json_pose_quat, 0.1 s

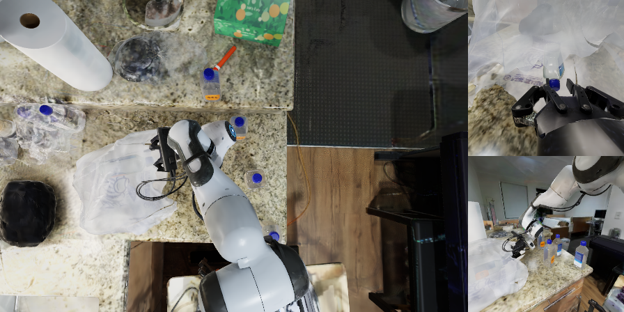R 584 340 43, -12 85 -51, 99 14 0, 48. Camera 449 68 1091, 11 -3 -99, -9 -100 2
{"arm": {"position": [0.584, 0.340, 0.043], "rotation": [0.371, -0.569, -0.658, -0.324], "gripper": 0.048}}

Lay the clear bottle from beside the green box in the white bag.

{"arm": {"position": [0.564, 0.283, 0.086], "rotation": [0.307, -0.599, -0.691, -0.263], "gripper": 0.049}}
